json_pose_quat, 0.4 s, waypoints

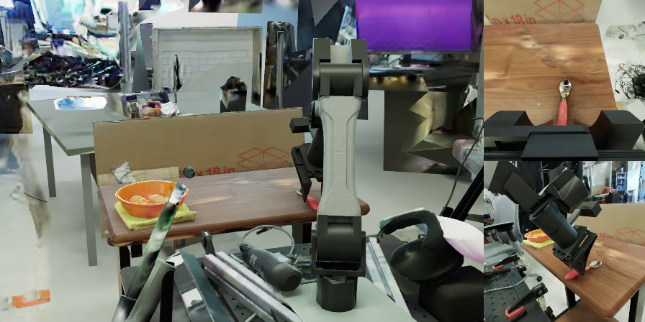R 462 -154 24, 58 1 -81, 1 -100 -1, 44. Camera -768 369 501, 92 -26 -28, -27 -96 0
{"arm": {"position": [0.462, -0.154, 0.024], "rotation": [0.006, -0.952, -0.005, -0.305], "gripper": 0.044}}

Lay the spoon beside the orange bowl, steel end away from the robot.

{"arm": {"position": [0.469, -0.149, 0.017], "rotation": [-0.002, -0.953, 0.002, -0.304], "gripper": 0.045}}
